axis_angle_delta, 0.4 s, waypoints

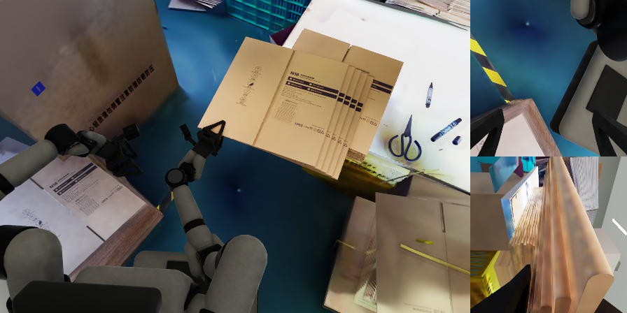R 559 -93 510, 85 -53 0, 0 0 100, 28. L 401 169 519, -1 -54 -84, -83 -46 31, 78. Camera 3 -196 1415, 44 5 -90, 6 -100 -3

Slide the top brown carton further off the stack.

right position: 0.0 0.0 -0.1; rotation: 0.79 0.61 -0.05 0.6; gripper: 5.7
left position: 0.3 -0.1 0.0; rotation: -0.77 0.15 0.63 1.1; gripper: 7.7
